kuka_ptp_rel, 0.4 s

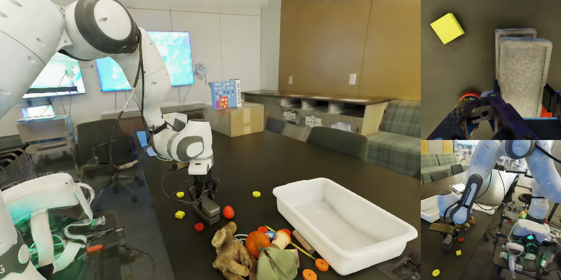R joints 28 42 -3 -117 3 159 102, 522 243 58, 1 1 -100, 98 18 1, 44. Camera 262 -432 552, 39 87 -30, 91 -42 -6

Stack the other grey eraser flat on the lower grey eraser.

PTP_REL {A1 -0.04, A2 -0.14, A3 0.05, A4 -0.27, A5 0.34, A6 0.35, A7 -0.42}
GRIP(3.6)
